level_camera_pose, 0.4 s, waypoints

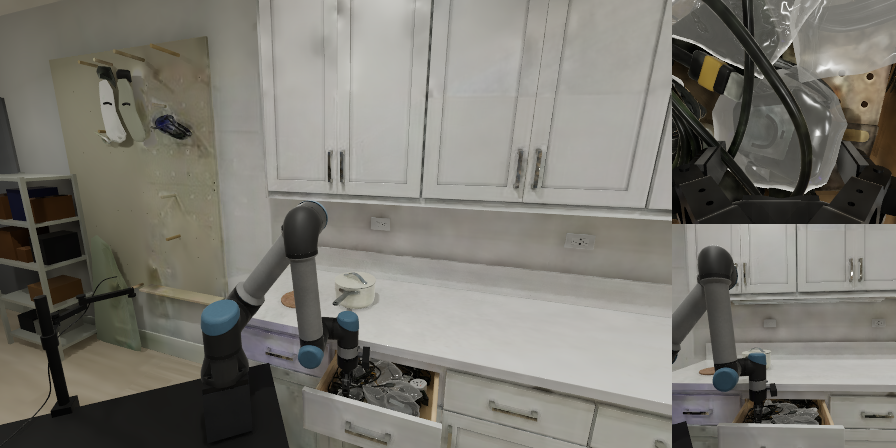R 42 853 984, 0 100 0, -14 0 -99, 77. Camera 724, 0 22 97, 100 0 0
R510713496500600500486500401077

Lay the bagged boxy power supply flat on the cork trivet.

R510717496500600500487500401077
